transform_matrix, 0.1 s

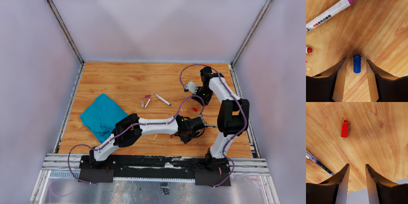R 346 -294 82, 11 9 -99, 91 -40 6, 28. L 149 -175 20, 23 -33 -92, -83 -56 0, 35. Camera -178 -12 970, 51 3 -86, 3 -100 -1
right matrix: 0.395 0.912 0.105 0.346 0.910 -0.405 0.087 -0.294 0.122 0.061 -0.991 0.082; gripper: 0.028
left matrix: 0.516 -0.826 0.227 0.149 -0.756 -0.564 -0.333 -0.175 0.403 0.000 -0.915 0.020; gripper: 0.035

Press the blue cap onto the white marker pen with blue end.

right matrix: 0.395 0.912 0.105 0.346 0.910 -0.405 0.087 -0.294 0.122 0.062 -0.991 0.082
left matrix: 0.517 -0.825 0.227 0.149 -0.754 -0.565 -0.336 -0.176 0.406 0.003 -0.914 0.018; gripper: 0.036
